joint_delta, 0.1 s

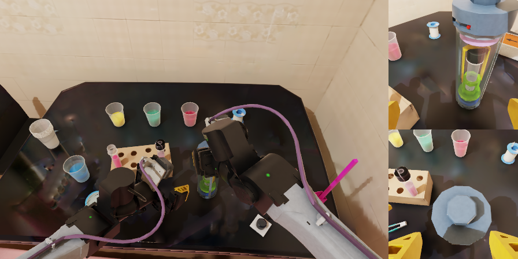R joints 41 72 75 -47 16 17, 291 -55 276, 70 25 -67, 31 -95 -3, 56. L joints -32 55 25 10 9 3, 271 51 182, 71 -63 -33, -66 -75 0, 93. Camera -61 -31 788, 64 4 -77, 7 -100 0

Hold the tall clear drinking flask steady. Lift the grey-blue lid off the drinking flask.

R505498497523513509499 L470606431826522477500
